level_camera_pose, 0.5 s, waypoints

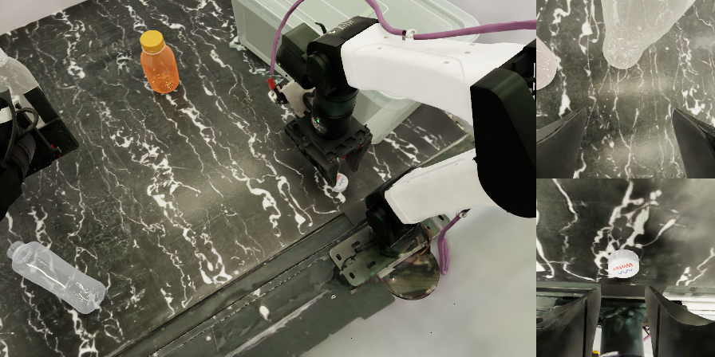R 114 659 364, 1 100 0, 78 -1 63, 43. L -363 613 386, -29 57 77, 88 -16 45, 81. Camera 705, 0 88 47, 100 0 0
R529665341501600500578499563043 L409653346471557577588484545081

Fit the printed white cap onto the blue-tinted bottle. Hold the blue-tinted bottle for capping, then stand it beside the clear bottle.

L417654313486595529564486576081
